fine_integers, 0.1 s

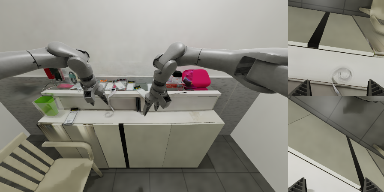R 572 -18 83, 21 14 -97, -55 83 0, 80. L 625 320 104, 34 6 -94, -17 99 0, 79. Base. Camera 60 21 541, 83 0 -55, 1 -100 1
57187,-1831,8333,-8372,27676,1084,7976,62495,31981,10441,-2406,27813,419,7920,0,0,0

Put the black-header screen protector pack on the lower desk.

57200,-1838,8317,-8346,27669,1082,8106,62495,31982,10433,-2401,27811,423,8056,1008,137,6
